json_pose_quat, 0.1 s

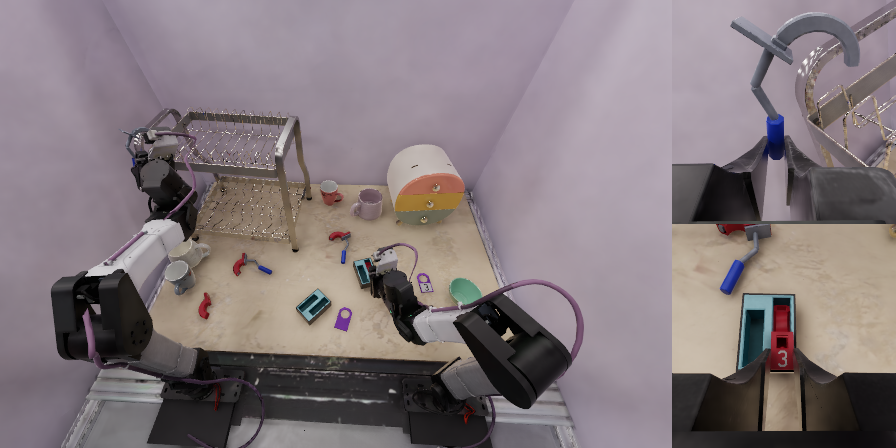R 312 -146 54, 88 27 -39, 31 -95 2, 22. L 424 488 370, 58 80 18, 78 -48 -39, 15. Camera -91 -47 801, 63 4 -78, 4 -100 -1
{"right": {"position": [0.312, -0.146, 0.054], "rotation": [0.076, -0.822, -0.136, -0.547], "gripper": 0.022}, "left": {"position": [0.424, 0.488, 0.370], "rotation": [0.479, -0.619, -0.169, -0.599], "gripper": 0.015}}

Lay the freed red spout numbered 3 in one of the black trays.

{"right": {"rotation": [0.076, -0.822, -0.137, -0.547], "gripper": 0.013}, "left": {"gripper": 0.000}}
